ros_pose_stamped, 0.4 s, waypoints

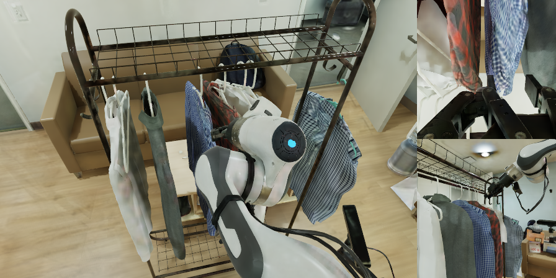R 664 -22 900, 80 9 -59, -10 99 1, 41. Camera 98 157 1426, 71 -16 -69, -22 -98 0
pose: {position: {x: 0.6644, y: -0.0217, z: 0.9002}, orientation: {x: -0.045, y: 0.890, z: 0.027, w: 0.453}}
gripper: {position: 0.0411}

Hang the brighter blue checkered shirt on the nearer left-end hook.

pose: {position: {x: 0.6675, y: -0.0111, z: 0.9012}, orientation: {x: -0.043, y: 0.890, z: 0.024, w: 0.453}}
gripper: {position: 0.0412}
